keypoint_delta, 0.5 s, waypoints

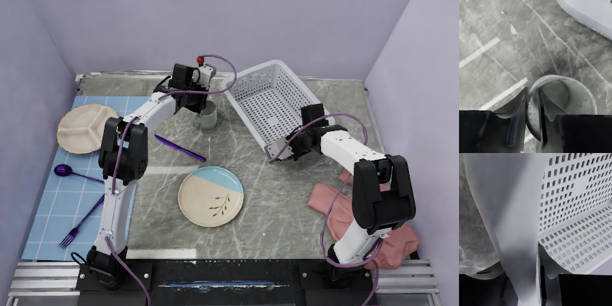R 239 880 584, -24 86 45, -42 -51 75, 18. L -83 892 742, 42 67 61, 83 -1 -56, 12. Camera 961, 1 86 52, 100 -2 0

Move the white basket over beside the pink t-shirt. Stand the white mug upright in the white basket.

R501503501493492509508511484 L491472498491497510511496497
